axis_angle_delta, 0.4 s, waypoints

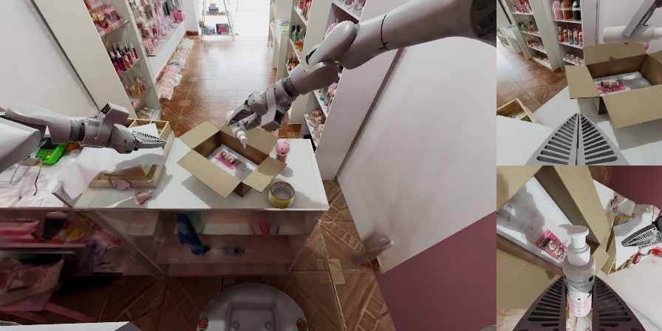R 651 71 191, 26 66 -71, -17 75 64, 46. L 617 342 138, 54 -56 -63, -76 -65 -7, 0. Base. Head 0 48. Camera 61 27 624, 68 0 -74, 1 -100 0

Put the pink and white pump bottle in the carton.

right position: -5.1 2.5 -3.9; rotation: -0.46 -0.29 0.84 25.2; gripper: 3.6
left position: 0.0 0.0 0.0; rotation: -0.93 -0.05 0.35 0.1
base: 0.0 0.0 0.0
head: 0.0 -0.1
